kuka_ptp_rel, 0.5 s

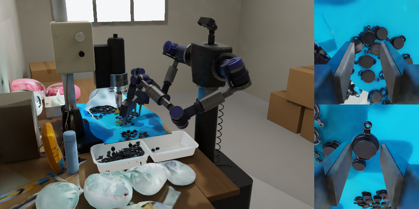R joints 116 -91 -84 -110 15 120 144, 412 -193 148, 21 29 -94, -82 57 -1, 25. L joints 27 88 -37 -72 -48 92 -28, 558 21 195, 17 -26 -95, -66 -75 9, 24. Camera 935 1678 930, -32 -88 -34, -94 34 0

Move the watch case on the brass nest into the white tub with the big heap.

R: GRIP(13.7)
L: PTP_REL {A1 -0.07, A2 1.06, A3 1.30, A4 1.89, A5 0.74, A6 -0.33, A7 -0.39}
L: GRIP(1.7)
